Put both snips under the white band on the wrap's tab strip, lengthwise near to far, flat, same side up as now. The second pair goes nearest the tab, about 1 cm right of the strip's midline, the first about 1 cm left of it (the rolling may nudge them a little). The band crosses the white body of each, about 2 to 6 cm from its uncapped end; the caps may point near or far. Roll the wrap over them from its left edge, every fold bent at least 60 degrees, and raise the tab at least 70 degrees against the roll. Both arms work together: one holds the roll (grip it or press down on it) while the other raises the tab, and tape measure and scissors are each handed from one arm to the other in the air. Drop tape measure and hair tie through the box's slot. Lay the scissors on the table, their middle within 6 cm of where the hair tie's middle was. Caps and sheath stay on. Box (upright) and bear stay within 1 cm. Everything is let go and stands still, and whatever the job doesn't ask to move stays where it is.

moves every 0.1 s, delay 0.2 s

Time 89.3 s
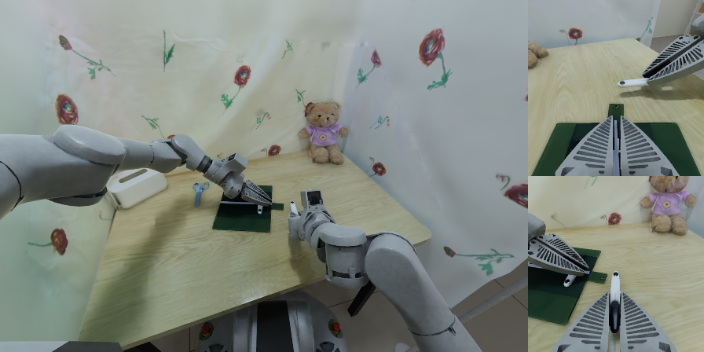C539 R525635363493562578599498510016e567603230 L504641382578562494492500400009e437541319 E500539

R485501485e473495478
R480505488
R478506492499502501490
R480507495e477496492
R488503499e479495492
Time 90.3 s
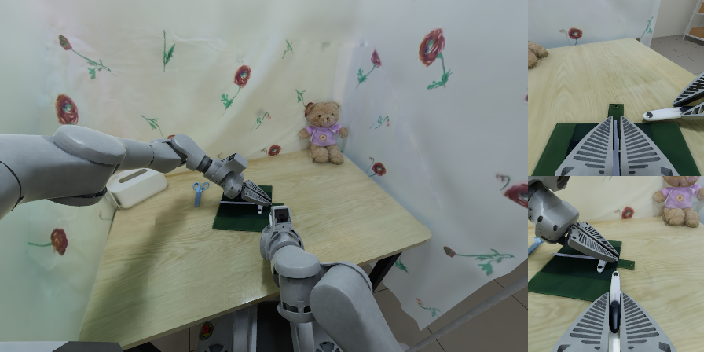C539 R507639354495562578600499508016e551600219 L504641382578562494492500400009e437541319 E500539

R492505499
R494505499
R495503501
R496501503
R498500503e490497497
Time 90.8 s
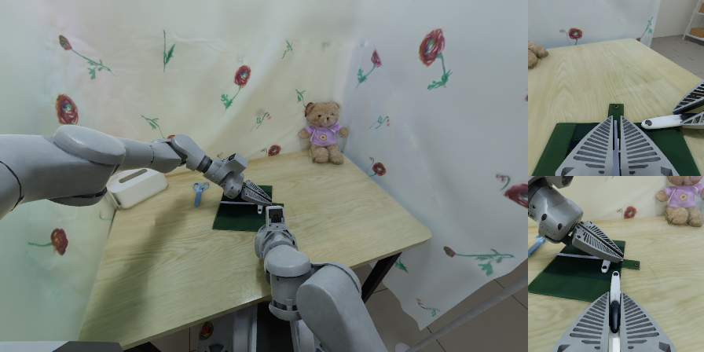C539 R504640355495562578600499508016e547599218 L504641382578562494492500400009e437541319 E500539

R501500502e491497496
R499502498
R502503499
R503502499
R503502499
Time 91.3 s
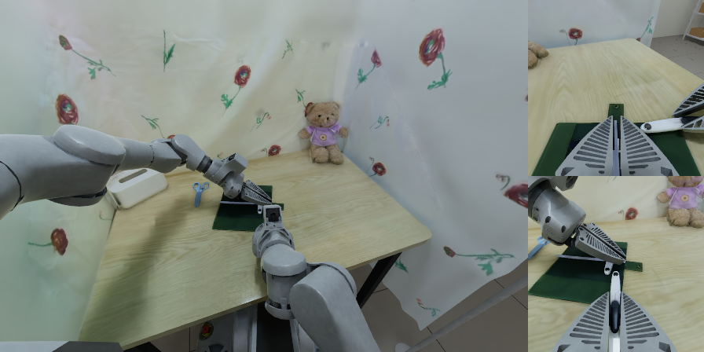C539 R503640356495562578600499508016e544598218 L504641382578562494492500400009e437541319 E500539

R502501500
hold
hold
Re511505508
Re523510516
R500498503e528511520
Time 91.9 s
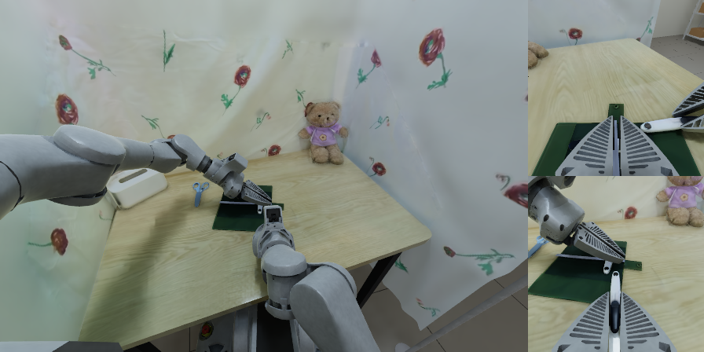C539 R503641355495562578600499507016e545598218 L504641382578562494492500400009e437541319 E500539

R500498502
R502499501
R502500500
R503501500
hold
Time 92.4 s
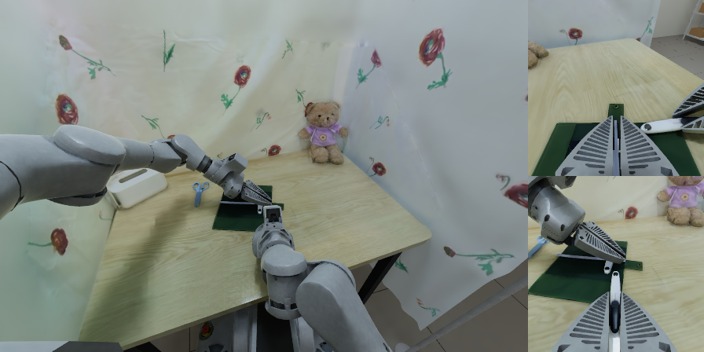C539 R503640356495562578600499507016e551601222 L505641382578562494492500400009e437541319 E500539

hold
hold
hold
hold
hold
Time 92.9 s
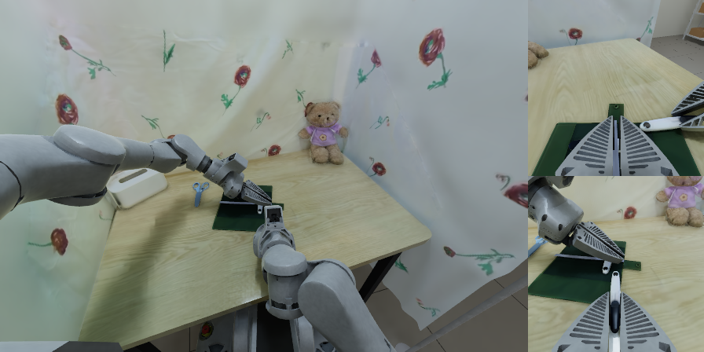C539 R504641356495562578600499507016e552601223 L505641382578562494492500400009e437541319 E500539

hold
R499502505500501500490
R498504511500502500490
R497504515500503500490e478496504 L501497500
R498503516500503500490e474494502 L501493501
R499504507 L499495500
